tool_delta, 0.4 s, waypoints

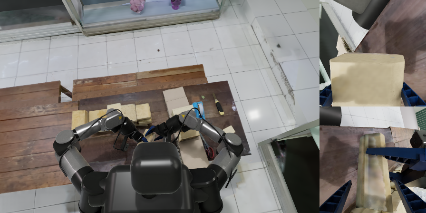R -60 1116 258, -75 59 -30, -65 -74 18, 77. L -98 1139 225, 52 75 -40, -61 66 44, 90. Camera 1296, 0 92 38, 100 0 0

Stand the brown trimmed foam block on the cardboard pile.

R500498500501500500460 L500500500500500500460
